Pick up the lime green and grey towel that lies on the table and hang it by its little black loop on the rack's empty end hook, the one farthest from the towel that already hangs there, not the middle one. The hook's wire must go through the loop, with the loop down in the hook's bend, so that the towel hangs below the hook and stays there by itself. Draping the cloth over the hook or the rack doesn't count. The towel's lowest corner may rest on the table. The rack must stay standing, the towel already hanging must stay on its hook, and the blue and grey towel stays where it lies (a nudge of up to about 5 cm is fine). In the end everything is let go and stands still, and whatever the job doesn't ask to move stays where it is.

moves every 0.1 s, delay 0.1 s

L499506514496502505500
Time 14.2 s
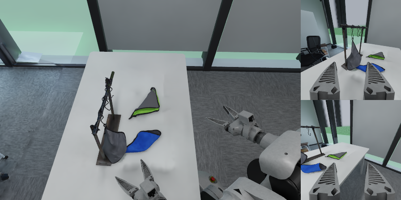C552 R587723397447538576582500557119e662671254 L478721322444535575581503559119e572670189

L499511527493505510500
L498517544489508514487
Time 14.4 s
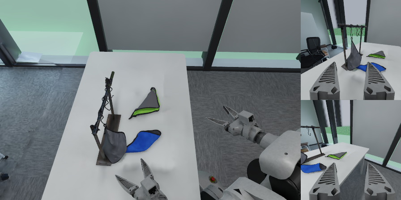C552 R587723397447538576582500557119e662671254 L478723326444535575582509557119e569674190

L496520554487509518487
L494519561488508516483
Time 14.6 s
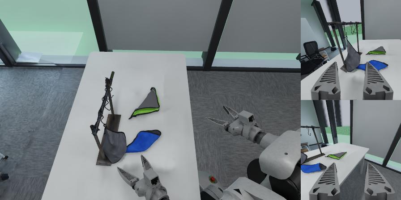C552 R587723397447538576582500557119e662671254 L478727334445536575583522551108e561685193

L494520563490507513490
L492518564490507511483
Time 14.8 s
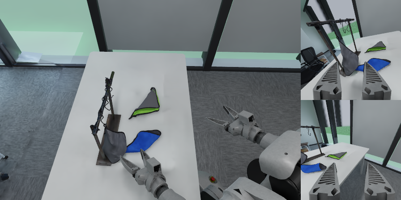C552 R587723397447538576582500557119e662671254 L478732346446537575583535543096e549698202

L491519564489508509489
L491517564488508507483
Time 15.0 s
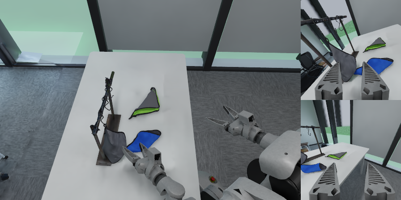C552 R587723397447538576582500557119e662671254 L478738359447540575583543535084e538708214

L491517564488508507489
L490515565487510505481
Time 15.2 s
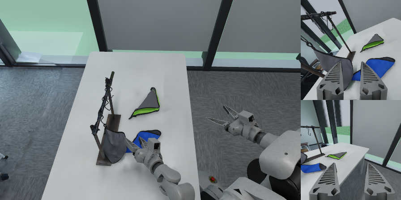C552 R587723397447538576582500557119e662671254 L478743371450545575583549526072e527714228

L490515564485511504487
L487512563483513502480
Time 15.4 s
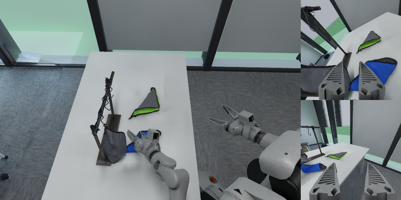C552 R587723397447538576582500557119e662671254 L479748384456552573584553513059e515715243

L487511563482514500487
L484505559483514498484e446458580
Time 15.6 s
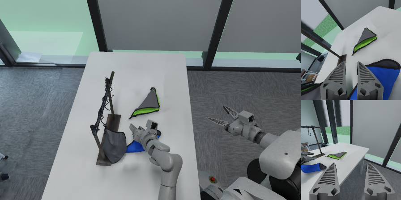C552 R587723397447538576582500557119e662671254 L480754396465562570585553496044e503712260

L486503555483515497491e457451573
L489500550484516495495
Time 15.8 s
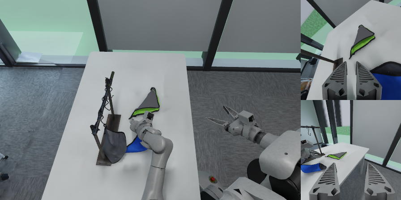C552 R587723397447538576582500557119e662671254 L478758406474572564585548480034e492703275

L492498547484516493500
L490495538488513495500
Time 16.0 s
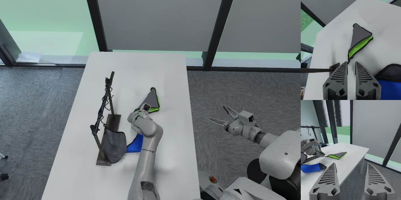C552 R587723397447538576582500557119e662671254 L478761415486581556584540464031e486693288

L492492531492510496500
L497494517497505498500
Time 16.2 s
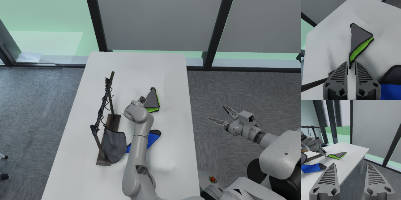C552 R587723397447538576582500557119e662671254 L477761421494586550582533453031e483683298

L499494508
L501499502
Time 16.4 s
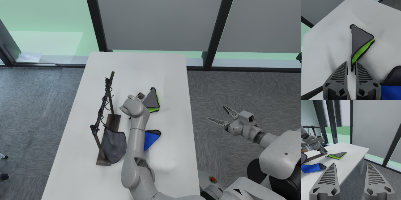C552 R587723397447538576582500557119e662671254 L476759424496587549581532451031e483679302

hold
hold
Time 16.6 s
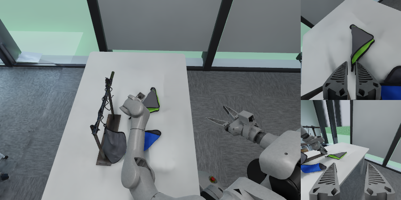C552 R587723397447538576582500557119e662671254 L476759424496587549581532451031e483679302

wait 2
L499510506500500500494
L498520512500500500494
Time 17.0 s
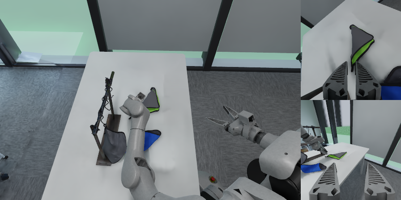C552 R587723397447538576582500557119e662671254 L476760425496587549581532451030e483679302

L500521513
L501517512
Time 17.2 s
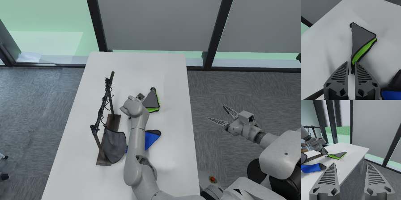C552 R587723397447538576582500557119e662671254 L476765427496587549581532451025e485679305

L501512509
L501509507
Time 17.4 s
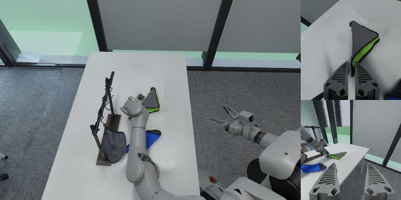C552 R587723397447538576582500557119e662671254 L476768429496587549581532451025e487679307

L500505505
L500503503
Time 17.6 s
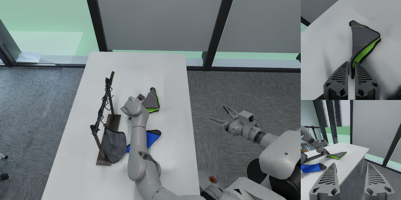C552 R587723397447538576582500557119e662671254 L476770430496587549581532451025e488678308

L500502502500500500476
L501501501500500500476
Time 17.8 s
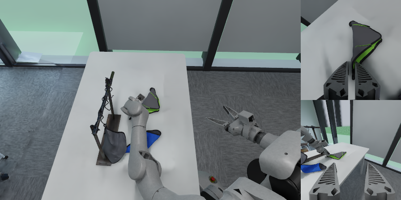C552 R587723397447538576582500557119e662671254 L476771431496587549581532451018e489678309

L500499500500500500489
L500499500500500500489
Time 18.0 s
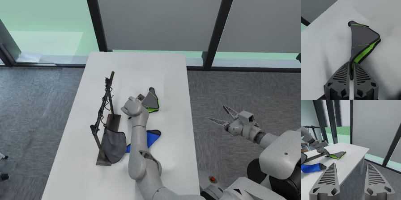C552 R587723397447538576582500557119e662671254 L476771431496587549581532451012e489678309

L500499500500500500489
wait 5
L500488498
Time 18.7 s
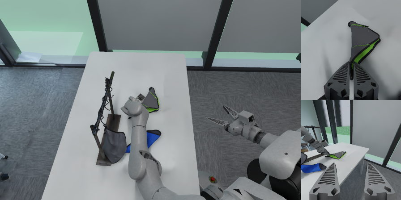C552 R587723397447538576582500557119e662671254 L476770431496587549581532451012e489678309

L500475495
L499463493502504507490
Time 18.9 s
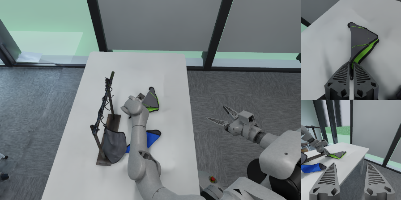C552 R587723397447538576582500557119e662671254 L476767430497587549581531450012e488678308

L499458490504508513490
L502460488505512517490
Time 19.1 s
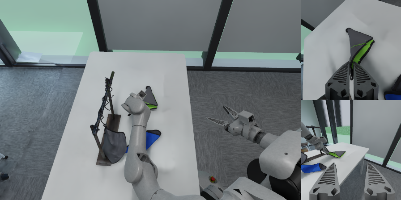C552 R587723397447538576582500557119e662671254 L477758430493585552577538448012e485678305

L501461487506513520490
L502461487506514521490
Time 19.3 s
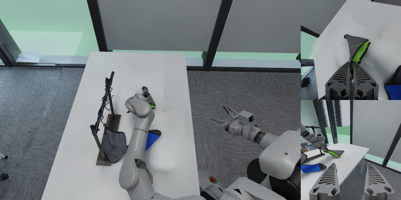C552 R587723397447538576582500557119e662671254 L477750428487582556566550443012e481678300

L501462487506514521490
L500462488506514521490
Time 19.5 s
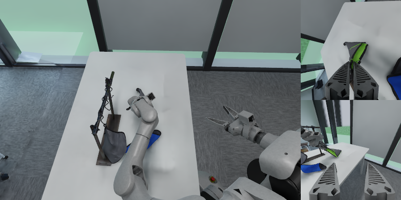C552 R587723397447538576582500557119e662671254 L478742425481577561551561440012e477677295

L499462489507515522490
L498462489507514522490
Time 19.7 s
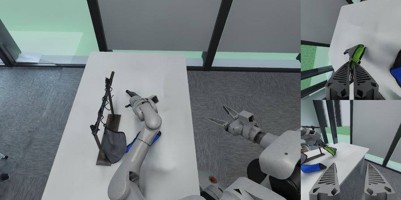C552 R587723397447538576582500557119e662671254 L478734423476570567535570438012e474676290

L497462490506513522490
L494459490505511524490
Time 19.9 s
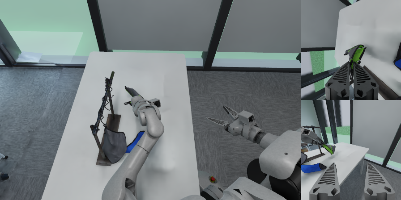C552 R587723397447538576582500557119e662671254 L478727421472563572517577439012e470673285

L490456489505509526490
L488459488505508526490
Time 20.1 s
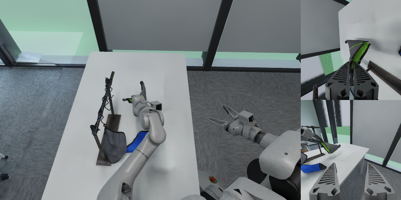C552 R587723397447538576582500557119e662671254 L477718419467555577499581442012e468670281

L486462489505507526490
L488472490503506520490
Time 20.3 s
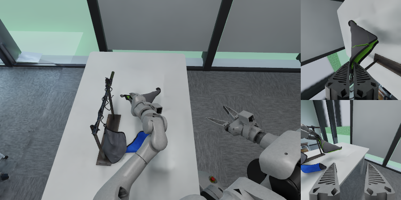C552 R587723397447538576582500557119e662671254 L475710417462545581480582446012e466667278

L491480493502504515490
L496488497501502508490
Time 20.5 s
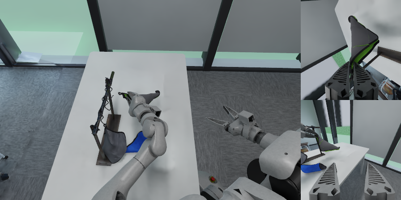C552 R587723397447538576582500557119e662671254 L472705415460538583468579448012e464665275

L500497499
hold
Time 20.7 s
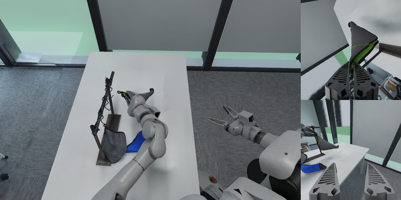C552 R587723397447538576582500557119e662671254 L472703414459536584464578449012e464664274

hold
hold
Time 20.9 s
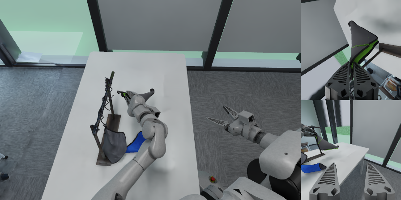C552 R587723397447538576582500557119e662671254 L471703414459536584464578449012e464664274

hold
hold
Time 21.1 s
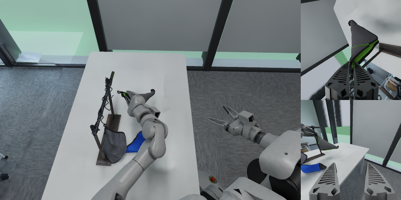C552 R587723397447538576582500557119e662671254 L472703414459536584464578449012e464664274

hold
L492509499
L483517498
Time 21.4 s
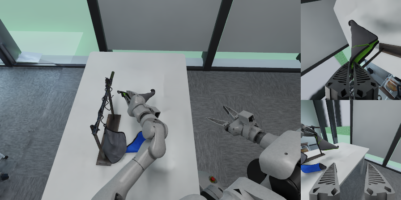C552 R587723397447538576582500557119e662671254 L471703414459536584464578449012e464664274

L482516496
L485509496
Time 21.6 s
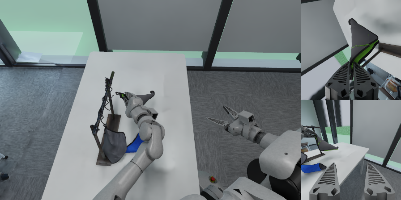C552 R587723397447538576582500557119e662671254 L468706414460536584464578449012e463664272

L489504497
L489504497
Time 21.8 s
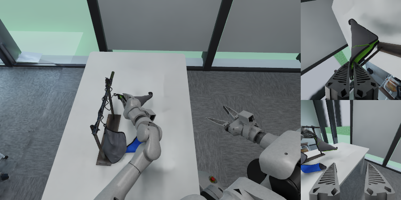C552 R587723397447538576582500557119e662671254 L466707413459536584464578449012e463664270

L491505498
L492505498
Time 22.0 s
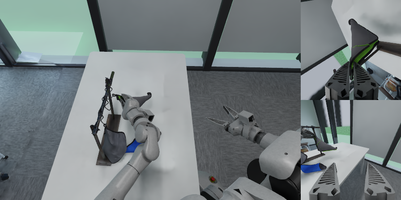C552 R587723397447538576582500557119e662671254 L464708413459536584464578449012e463664269

L494507498
L494509499
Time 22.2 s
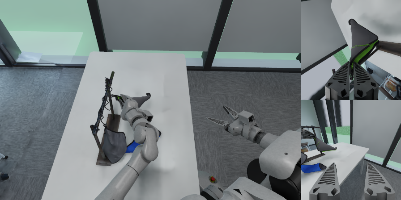C552 R587723397447538576582500557119e662671254 L463708412459536584464578449012e463663268

L495511499
L495512498
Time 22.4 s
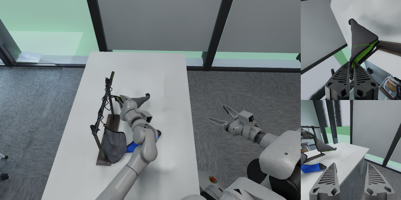C552 R587723397447538576582500557119e662671254 L462710412459536584464578449012e463664268

L493512497
L491512497
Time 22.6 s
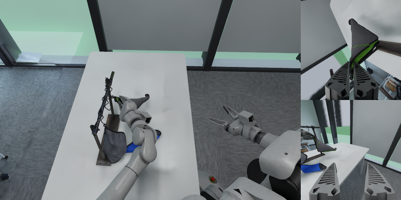C552 R587723397447538576582500557119e662671254 L461711412459536584464578449012e463664267

L494508498
L497504499
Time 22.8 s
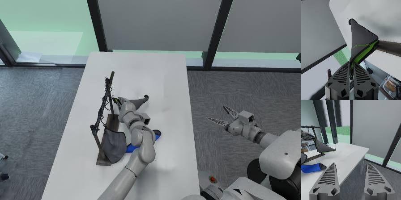C552 R587723397447538576582500557119e662671254 L460713412459536584464578449012e463664267

L499502500
L499502500
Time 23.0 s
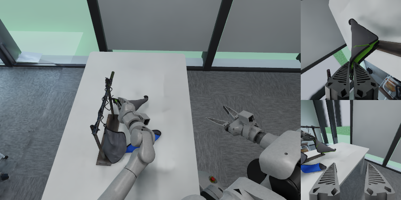C552 R587723397447538576582500557119e662671254 L459713412459536584464578449012e463664266

hold
hold
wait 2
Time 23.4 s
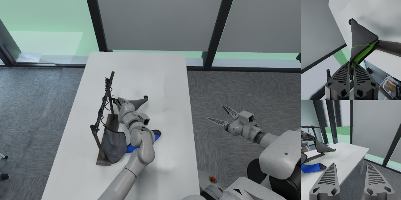C552 R587723397447538576582500557119e662671254 L459714412459536584464578449012e463664266

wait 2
L500500500500500500514
L500500500500500500513
L500500500500500500512
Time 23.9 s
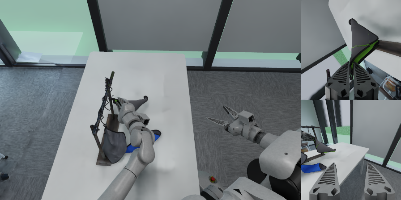C552 R587723397447538576582500557119e662671254 L459714412459536584464578449016e463665266

hold
hold
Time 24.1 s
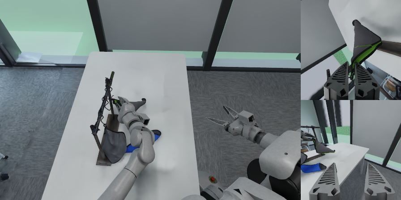C552 R587723397447538576582500557119e662671254 L459714412459536584464578449022e463665266

hold
hold
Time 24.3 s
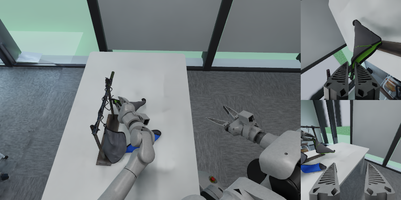C552 R587723397447538576582500557119e662671254 L459714412459536584464578449023e463665266

L508498490500500500505
L516494480500500500505
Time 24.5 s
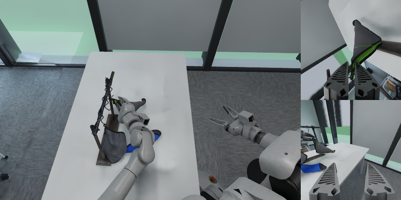C552 R587723397447538576582500557119e662671254 L460714411459536584463578449023e463665266

L526494476500500500514
L532495476500500500513
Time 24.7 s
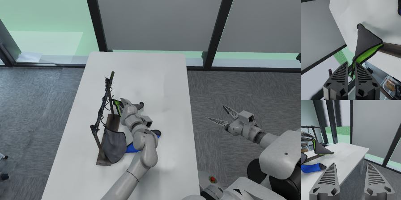C552 R587723397447538576582500557119e662671254 L464712407459536584463577449028e463665264

L538498478500500499520
L539498480501499499515
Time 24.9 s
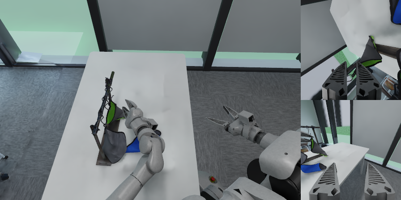C552 R587723397447538576582500557119e662671254 L471712402459536584462577449039e464666263

L526499489501500498508
L511500497
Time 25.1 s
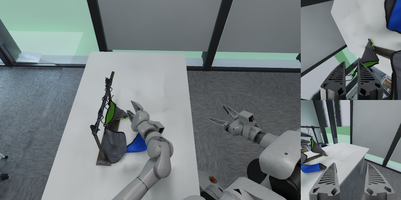C552 R587723397447538576582500557119e662671254 L477712399459536584462577449049e465669264

L501498500
L499497500
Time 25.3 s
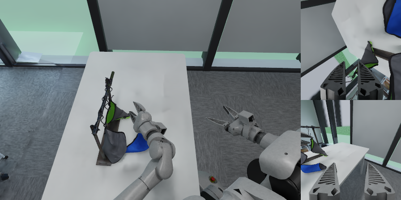C552 R587723397447538576582500557119e662671254 L479712398460536584463577449049e465670264

L499497500
L499497500
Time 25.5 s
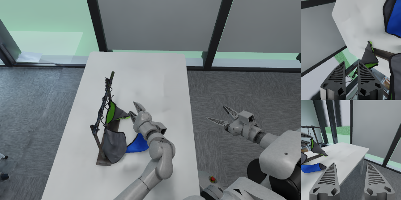C552 R587723397447538576582500557119e662671254 L479712398460536584463578449049e465670264

L500497500
hold
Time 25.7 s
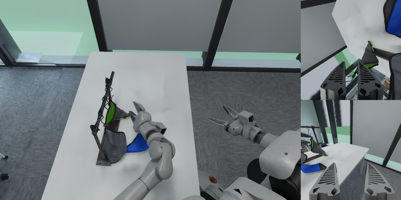C552 R587723397447538576582500557119e662671254 L479712398460536584463578449049e465670264

hold
hold
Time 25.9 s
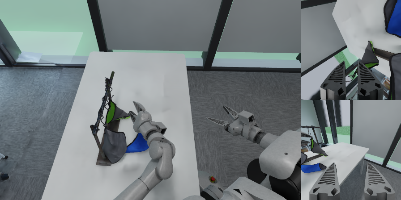C552 R587723397447538576582500557119e662671254 L479711398460536584463578449049e465670264

hold
hold
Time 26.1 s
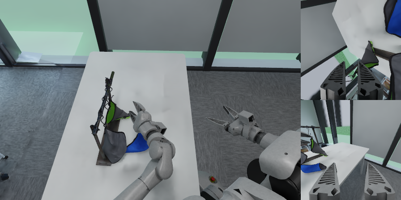C552 R587723397447538576582500557119e662671254 L479711398460536584463578449049e465670264

hold
hold
